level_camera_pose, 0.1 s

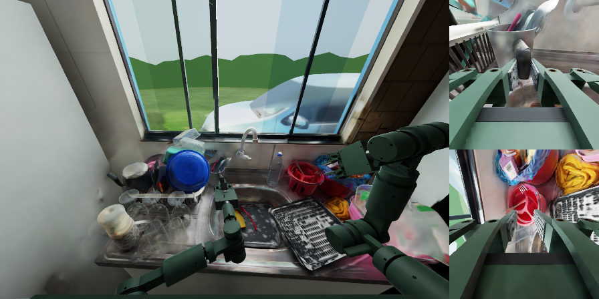R 440 391 471, 7 77 63, 5 63 -77, 32. L -16 562 563, -11 35 93, 99 0 12, 23. Base. Camera 631, 0 53 85, 100 0 0
R610598368507577563505563423032 L496641391489535593599500512023 B500500500

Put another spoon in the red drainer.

R607593365505577564501564423034 L496641391489535593599500512019
